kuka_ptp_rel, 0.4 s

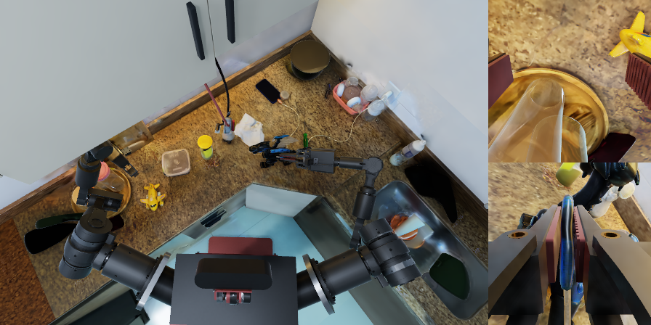R joints -96 88 134 -114 91 97 -106, 434 -185 152, 22 89 -40, 80 7 59, 9. L joints 51 71 -97 -114 -47 143 -5, 371 482 142, 0 2 -100, -68 -73 -2, 86. Camera -2 -18 1294, 33 0 -94, 2 -100 0

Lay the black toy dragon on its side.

R: PTP_REL {A1 7.27, A2 -2.87, A3 1.13, A4 5.07, A5 -1.92, A6 6.96, A7 31.77}
R: GRIP(0.0)
